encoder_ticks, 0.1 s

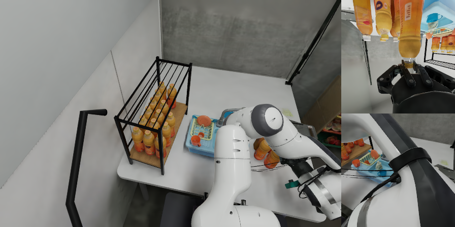R joints 6 63 -70 -139 131 55 -141, 436 -327 300, 94 31 -15, -31 95 2, 32. Camera -149 173 1152, 65 9 -76, 13 -99 0
2119,2763,1256,471,3539,2672,448,32

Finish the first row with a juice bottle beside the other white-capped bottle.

2054,2782,1290,533,3588,2714,467,0
